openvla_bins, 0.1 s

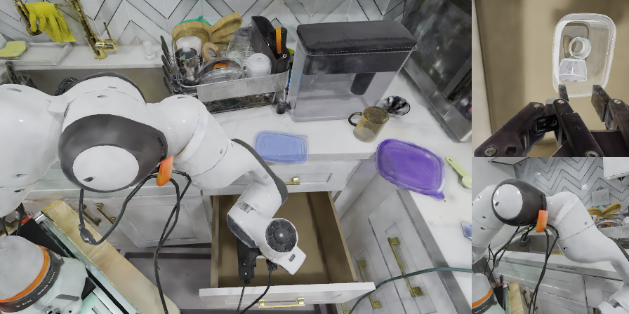R 108 313 842, 3 43 90, -6 -90 43, 31. Camera 569, 0 -61 -79

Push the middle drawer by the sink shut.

129 130 115 126 128 129 53
